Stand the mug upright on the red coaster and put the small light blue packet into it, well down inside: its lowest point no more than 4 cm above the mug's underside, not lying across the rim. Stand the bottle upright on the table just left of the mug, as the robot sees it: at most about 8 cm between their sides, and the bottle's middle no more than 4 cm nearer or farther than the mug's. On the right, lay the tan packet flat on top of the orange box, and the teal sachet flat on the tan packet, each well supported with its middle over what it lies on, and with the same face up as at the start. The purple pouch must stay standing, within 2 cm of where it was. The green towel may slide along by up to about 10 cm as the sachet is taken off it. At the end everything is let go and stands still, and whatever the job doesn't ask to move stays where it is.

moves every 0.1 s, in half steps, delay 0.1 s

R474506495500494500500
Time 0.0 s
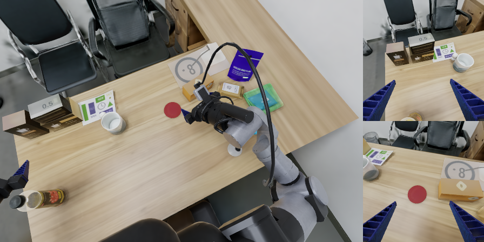C570 R508673335445558560575502566104e584646245 L367641268484556581598501519104e385644168

R449512488500490500500
R433514483500488500500
R431514482499488497500
R431514482499486497500
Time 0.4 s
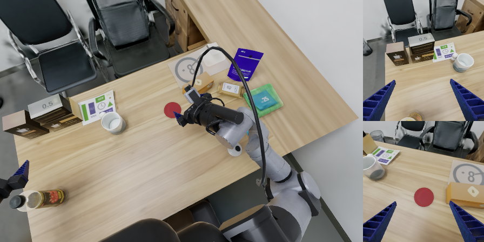C570 R497675332441558556570501572104e580648248 L367641268484556581598501519104e385644168

R431514482498486499500
R433516483500486500500
R432516485501486498500
R432516485499488497500
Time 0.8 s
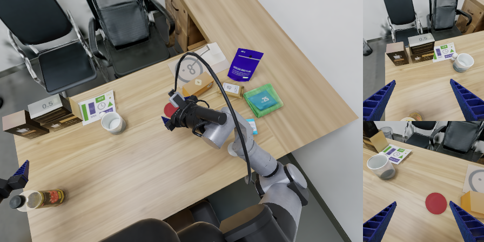C570 R483678329437559550562501578104e573650253 L367641268484556581598501519104e385644168

R433514483498488499500
R431516482500486500500
R432516485501486498500
R433514483499486497500
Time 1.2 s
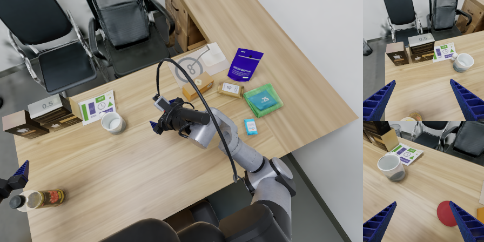C570 R469681326433559544555500583104e565653258 L367641268484556581598501519104e385644168

R433514483499486497500
R433516483500488500500
R433516483500488500500
R433516483499486497500
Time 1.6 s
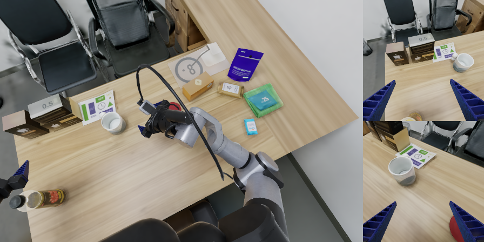C570 R456684322429560538547500588104e557654262 L367641268484556581598501519104e385644168

R434514485501486498500
R460510491500492500500
R467510491498494499500
R460510491501492498500
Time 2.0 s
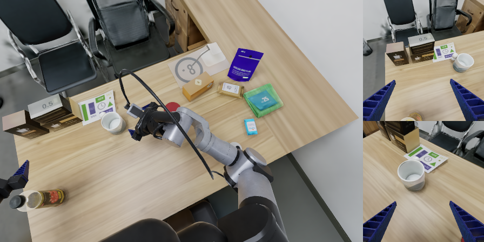C570 R446686320428561533541500591104e549654264 L367641268484556581598501519104e385644168

R457508487500492500500
R476506494
R482504496500496500500
R480504495
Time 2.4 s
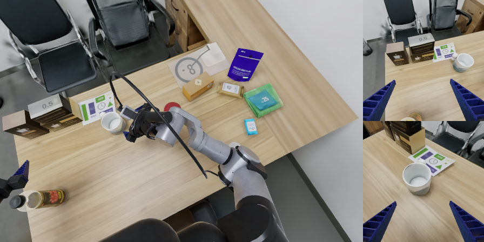C570 R440687319426561530538500593104e545654266 L367641268484556581598501519104e385644168

R478506495500496500500
R482504496501496498500
R486504496
R487504494498496499500
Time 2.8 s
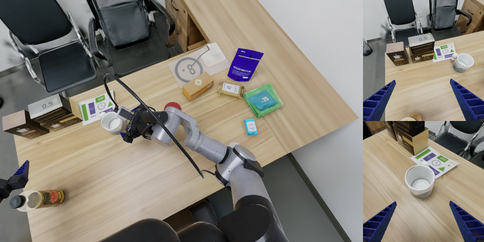C570 R436688318426561529536499593104e542654267 L367641268484556581598501519104e385644168

R489504495
R487502499
R488502497
R495502498
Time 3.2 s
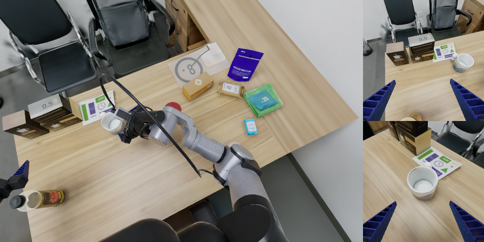C570 R434688317426561527534500594104e540654267 L367641268484556581598501519104e385644168

hold
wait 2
R480516495500510500500
R460532491500520500500
R451546491500522500500
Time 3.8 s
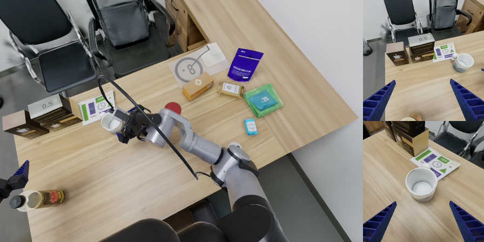C570 R430691317428561533541500591104e536655264 L367641268484556581598501519104e385644168

R455550506500524500500
R459550517498522499500
R461548524498516499500e454484510
R463544527498510499500e463474527
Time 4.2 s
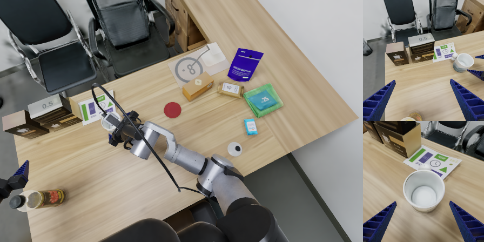C570 R421700320433561543555501583104e524657260 L367641268484556581598501519104e385644168

R465542528
R474530519
R483522512
R492510507501502498468e494486517
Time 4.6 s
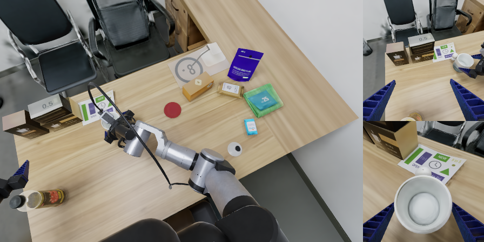C570 R415707324435561545557500582097e518653264 L367641268484556581598501519104e385644168

R497502501500500500468e502490514
R502500501503498499481
R502500501500500500482
R502500501500500500482
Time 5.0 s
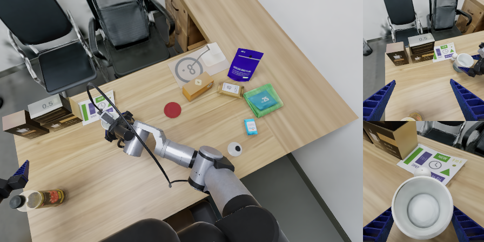C570 R415707324435561545556500583091e518652265 L367641268484556581598501519104e385644168

R502500501500500500482
R517480506
R534458511
R540446518
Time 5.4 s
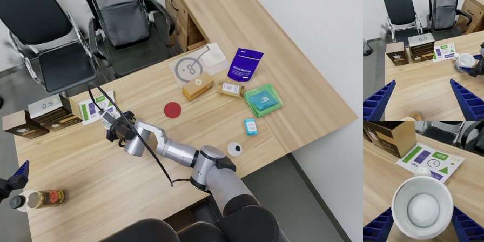C570 R419704325436562545557499582091e521652266 L367641268484556581598501519104e385644168

R537446515e550486529
R523468508e532488521
R502484501
R493492497
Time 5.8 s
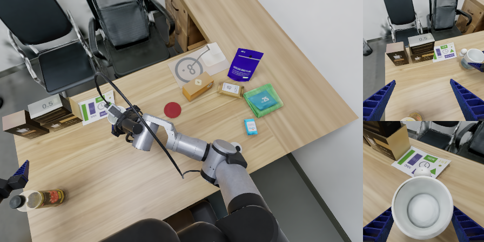C570 R425698327435562545557499582091e528650270 L367641268484556581598501519104e385644168

R496494500
R496494500
R496494500
R496494500
R497496501
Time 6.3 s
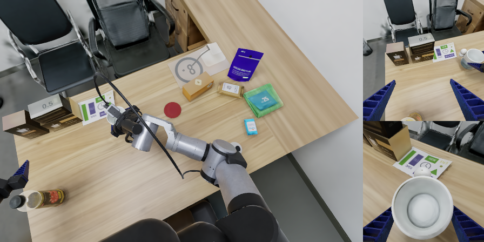C570 R424698327435561545556500583091e528650270 L367641268484556581598501519104e385644168

hold
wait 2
R525500507500506500490
R550500516500510500490
R567504522498512499490
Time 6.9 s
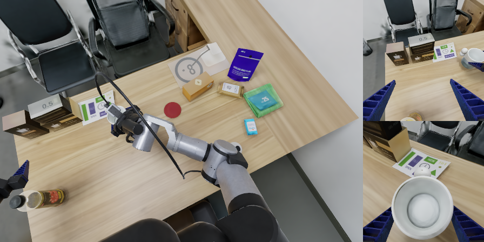C570 R429697329436561547559500581091e531651269 L367641268484556581598501519104e385644168

R567504522500512500490
R565502521500514500490
R566504519498514499490
R566502519500512500490
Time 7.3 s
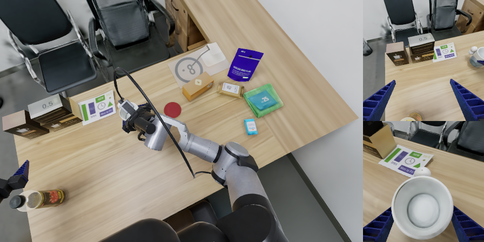C570 R441697333440561552566500575091e540653268 L367641268484556581598501519104e385644168

R567502522501512498490
R567504522501512498490
R567502522500514500490
R568504520500514500490
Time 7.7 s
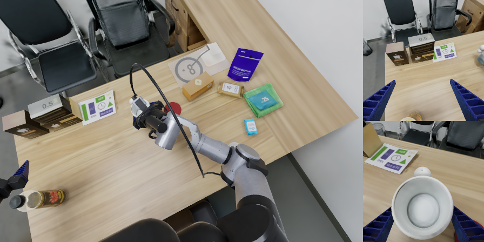C570 R455698337445561557572500569091e548653266 L367641268484556581598501519104e385644168

R568502520500512500490
R567502522498512499490
R567502522498514499490
R566502519500514500490
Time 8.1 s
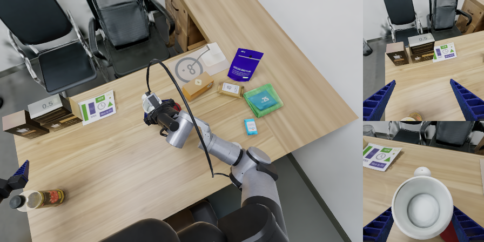C570 R468697342450561562578500563091e556653264 L367641268484556581598501519104e385644168

R568504520500512500490
R567508522500512500490
R567512522500514500490e522504479
R554528516501514498490e511512476
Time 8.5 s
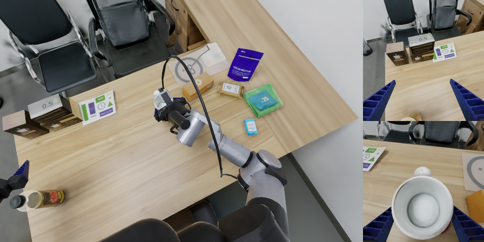C570 R481699346456561566583500556091e561653261 L367641268484556581598501519104e385644168

R543540513501512498490
R523540504498508499490
R515532500
R504516500500502500514
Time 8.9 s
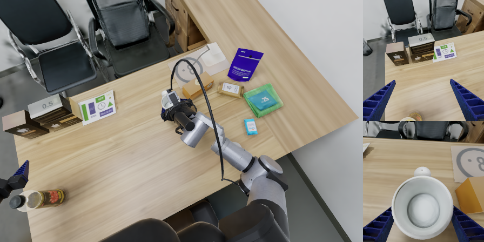C570 R485704347460561568586500551091e562654258 L367641268484556581598501519104e385644168

R507512499498502499513
R503506499498500499511
R505508498
R507508499
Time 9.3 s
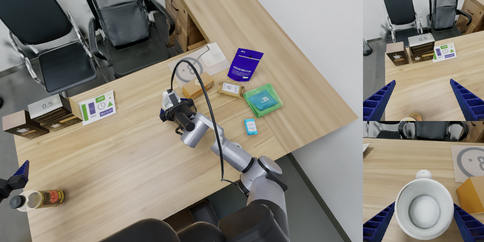C570 R485705348459560569586500551103e562655257 L367641268484556581598501519104e385644168

R506510496
R505508498
R516478474
R528450453
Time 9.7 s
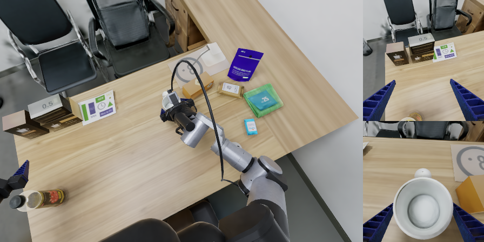C570 R487704346461562568586499551103e564654256 L367641268484556581598501519104e385644168

R528430447
R528428447
R516454470
R502482490
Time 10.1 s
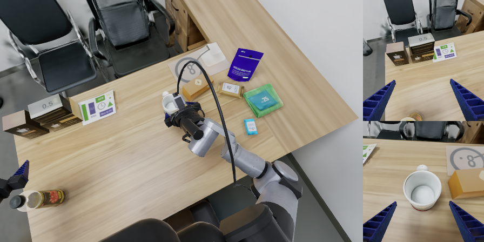C570 R493692337460561568586499551103e572652253 L367641268484556581598501519104e385644168

hold
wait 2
R528502495494504499495
R556504492486508496495
R571504493485510493490
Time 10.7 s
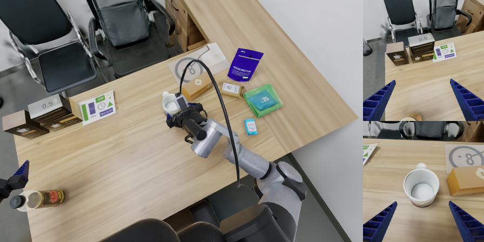C570 R498693335463565566587501549099e575649252 L367641268484556581598501519104e385644168

R569502494485510495493
R571504493483508494490
R573502494485508495493
R573502494485510493491
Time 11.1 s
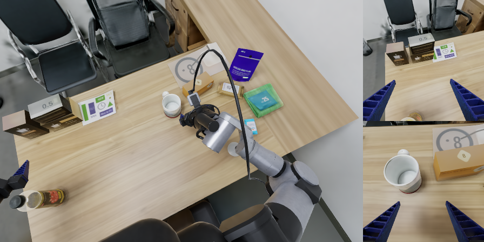C570 R512694333469574560590503543086e582643252 L367641268484556581598501519104e385644168

R571504493484510493494
R571504495485508495493
R575506494485510495495
R576506493484510493495
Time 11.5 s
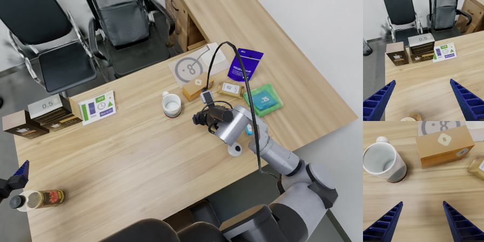C570 R527695331475582552593505536077e588637252 L367641268484556581598501519104e385644168

R573504494484508493500
R573504494485510495500
R576506493485510495500
R576506493484510493500
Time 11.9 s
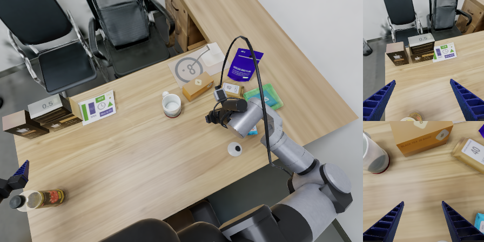C570 R541696329481588543595505530074e592631252 L367641268484556581598501519104e385644168

R575506494484510493500
R573504494483510494500
R576506493483510494500
R575504494484510493500
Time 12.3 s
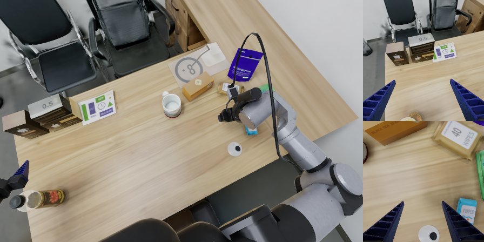C570 R556697327488594533597504524074e595626252 L367641268484556581598501519104e385644168

R574506492484510493500
R571504493485510495500
R571504493485510495500
R545502498491506496500
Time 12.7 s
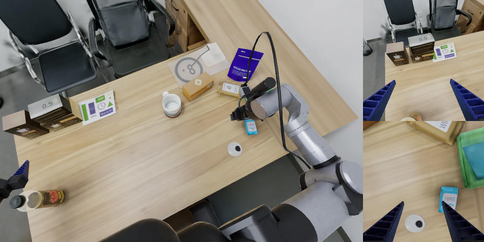C570 R570698325494597522599502517074e595622253 L367641268484556581598501519104e385644168

R538502498493506497500
R540504494490504498500
R544502496488506497500
R525502498494504499500
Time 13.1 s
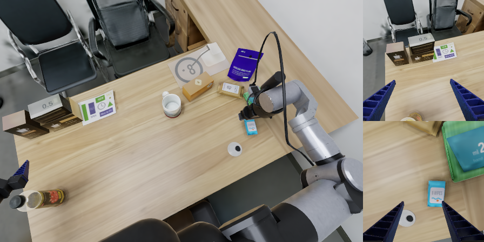C570 R578699324497599516599501513074e595621255 L367641268484556581598501519104e385644168

R521502498496502498500
R521502497495502498500
R521500497495504498500
R516500498
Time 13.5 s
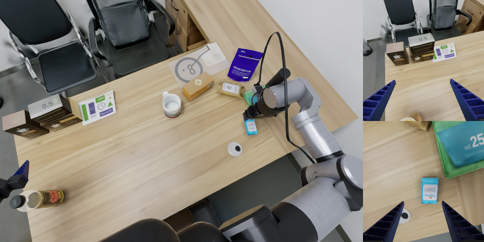C570 R582699324498599512599500511074e595620256 L367641268484556581598501519104e385644168

R513502499496502498500
R513502499
R513500499496500498500
R513500499
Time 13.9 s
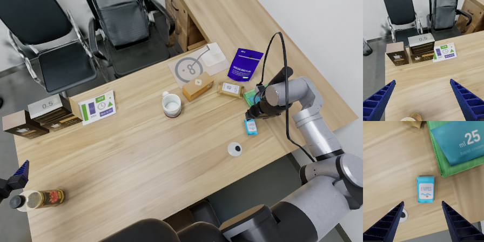C570 R585699323499599510599500510074e594620257 L367641268484556581598501519104e385644168

R511500500497502501500
R505502498
hold
hold
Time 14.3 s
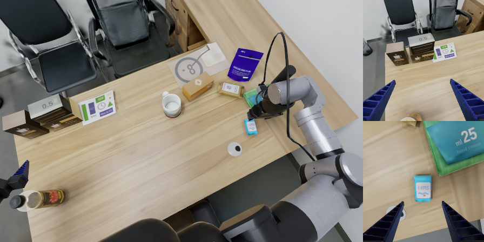C570 R586699323499600509600500509074e594620258 L367641268484556581598501519104e385644168

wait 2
R498524510
R495548520
R495562522
R496564523
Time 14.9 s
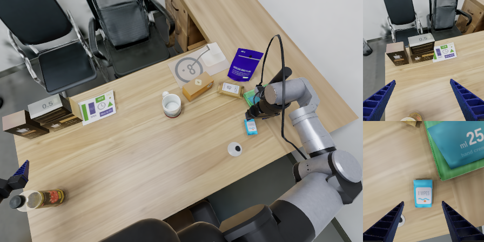C570 R586707326499600509600500510074e590624261 L367641268484556581598501519104e385644168

R497562516
R500560511
R500544504
R502530501
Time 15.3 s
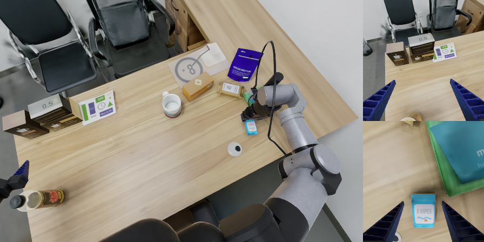C570 R585719328499600509600500509074e585629264 L367641268484556581598501519104e385644168

R501514503501498498460
R500504500501498498460
R499500502500500500471
R502500501500500500488
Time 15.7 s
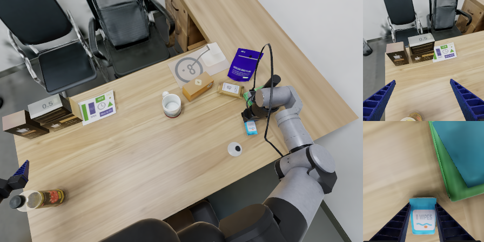C570 R585720328499600509600500510043e584631264 L367641268484556581598501519104e385644168

R502500501500500500490
R500500500500500500490
R500500500500500500490
R489474504
R480448506
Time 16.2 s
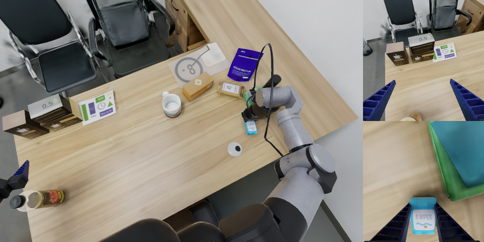C570 R585719328499600508600500510043e585630264 L367641268484556581598501519104e385644168

R470436513
R467440509
R479464508
R493486506
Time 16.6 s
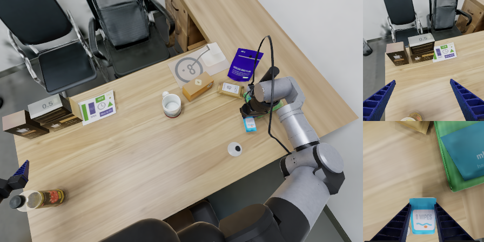C570 R579708330499600509599500510043e587626264 L367641268484556581598501519104e385644168

hold
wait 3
R475484506510498502490
R451470511520496505490
R439462514526494505490
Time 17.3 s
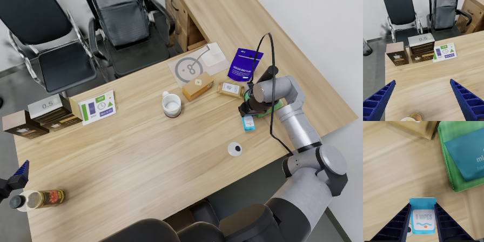C570 R575705331497599516599501511043e589626262 L367641268484556581598501519104e385644168

R440462512526494505490
R438462511526494505490
R437464513524494504490
R433466511524494506490
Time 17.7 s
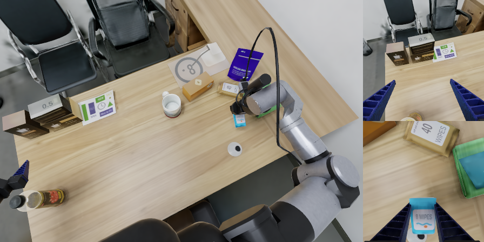C570 R562698334493594533599502514043e593626256 L367641268484556581598501519104e385644168

R433466511525494507490
R433468511525494507490
R431470512526494505490
R431472512526494505490
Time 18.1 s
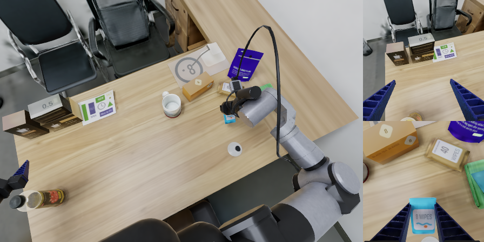C570 R548690337488585552598503518043e593630252 L367641268484556581598501519104e385644168

R428474509524494506490
R428476509524494506490
R426476513525494507490
R427476511525494507490
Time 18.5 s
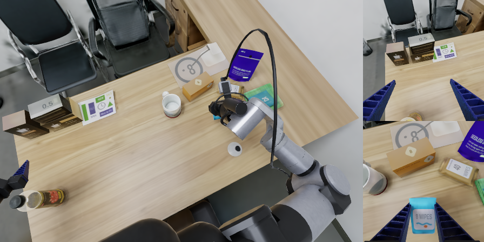C570 R536686340484575564598504521043e590635250 L367641268484556581598501519104e385644168

R427476511525494507490
R425476510525494507490
R425478510524494506490
R425476510524494506490
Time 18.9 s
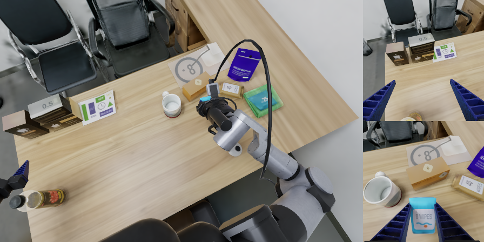C570 R522681342479562576597503525043e585643249 L367641268484556581598501519104e385644168

R427476511525494507490
R425478510525494507490
R425478510524494506490
R425480510524494506490
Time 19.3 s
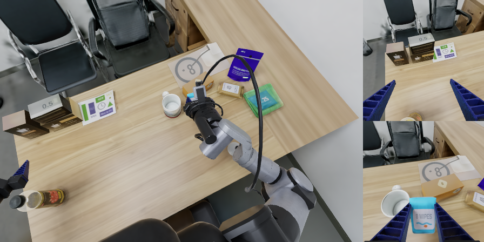C570 R507675345473546585596502529043e576651247 L367641268484556581598501519104e385644168

R427484511525494507490
R428488509524494506490
R434514510524494506490
R440538510524496506490
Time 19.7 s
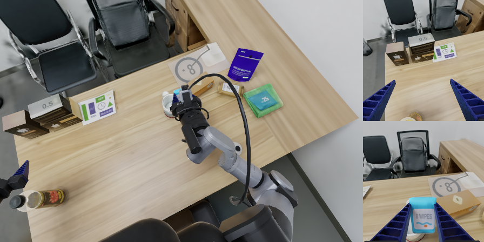C570 R493672348468526591594501533043e566658244 L367641268484556581598501519104e385644168

R450556504520496505490
R469564501510496502490
R487576501503498499490
R499576502e462516467
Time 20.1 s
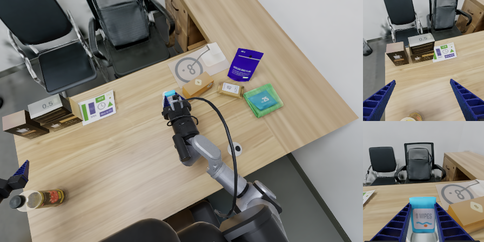C570 R486683349465517592594500535043e556664236 L367641268484556581598501519104e385644168

R501576498
R504558500
R503540499
R502518501500502500528
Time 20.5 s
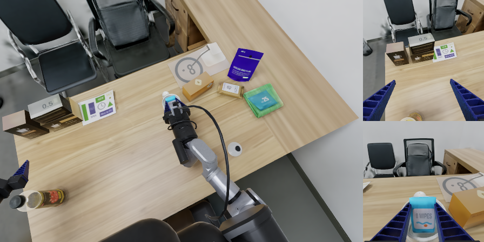C570 R486694349465517592594500535043e551667232 L367641268484556581598501519104e385644168

R500508500500500500528e506498507
R500502500500500500519e513496510
hold
R496502498
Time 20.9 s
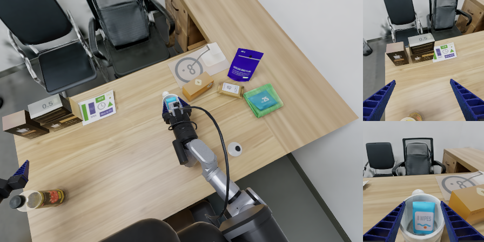C570 R486695349466517593594500534069e551667232 L367641268484556581598501519104e385644168

hold
hold
R506482483
R511466466
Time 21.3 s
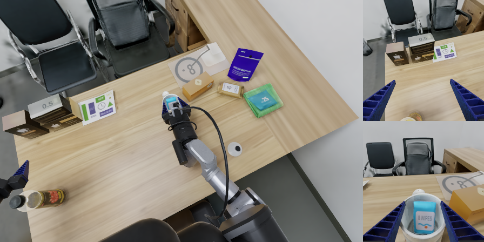C570 R487694348466517593594499534069e552666231 L367641268484556581598501519104e385644168

R513458457
R513458457
R508474473
R500490489e514496502
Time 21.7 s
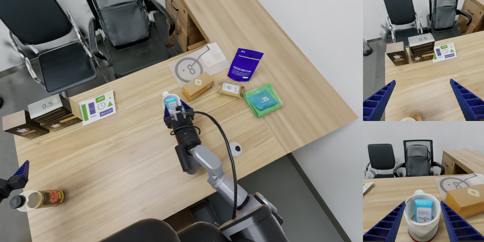C570 R489687341466517593594500535069e558665228 L367641268484556581598501519104e385644168

Re508496506
hold
hold
hold
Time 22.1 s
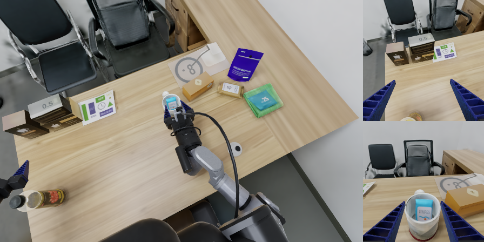C570 R489687340466517592594500535069e562663230 L367641268484556581598501519104e385644168

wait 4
R524500504495496498510
R550500510490492493510
R566498515491492491514
R566500515490492493509
R567502513489492491512
